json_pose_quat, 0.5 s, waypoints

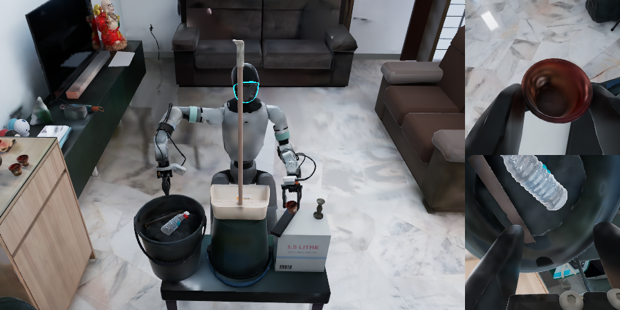R 265 -365 846, 42 2 -91, 91 5 42, 51. L 383 143 829, 85 -18 -50, -33 -91 -25, 48. Camera 1514 -216 1900, -81 8 -58, 10 99 0
{"right": {"position": [0.265, -0.365, 0.846], "rotation": [0.148, 0.670, 0.711, 0.155], "gripper": 0.051}, "left": {"position": [0.383, 0.143, 0.829], "rotation": [0.021, -0.839, 0.210, -0.501], "gripper": 0.048}}

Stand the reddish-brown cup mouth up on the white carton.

{"right": {"position": [0.264, -0.365, 0.847], "rotation": [0.148, 0.669, 0.711, 0.155], "gripper": 0.052}, "left": {"position": [0.395, 0.182, 0.751], "rotation": [0.013, -0.872, -0.011, -0.489], "gripper": 0.004}}
